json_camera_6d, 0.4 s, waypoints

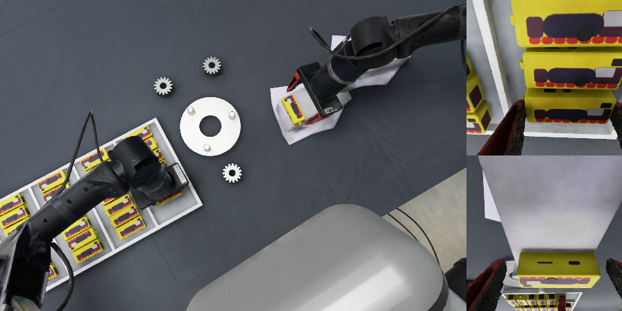R 137 -105 864, -37 34 87, 44 88 -16, 73. L -140 87 889, 7 31 95, 87 -48 9, 60. Camera 919, 0 -18 -98
{"right": {"position": [0.137, -0.105, 0.864], "rotation": [0.819, -0.323, 0.474, 0.440, 0.884, -0.159], "gripper": 0.073}, "left": {"position": [-0.140, 0.087, 0.889], "rotation": [-0.486, -0.819, 0.306, 0.871, -0.482, 0.093], "gripper": 0.060}}

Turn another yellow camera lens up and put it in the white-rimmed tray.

{"right": {"position": [0.137, -0.104, 0.866], "rotation": [0.821, -0.321, 0.473, 0.435, 0.887, -0.154], "gripper": 0.073}, "left": {"position": [-0.141, 0.086, 0.890], "rotation": [-0.487, -0.819, 0.304, 0.870, -0.486, 0.085], "gripper": 0.047}}
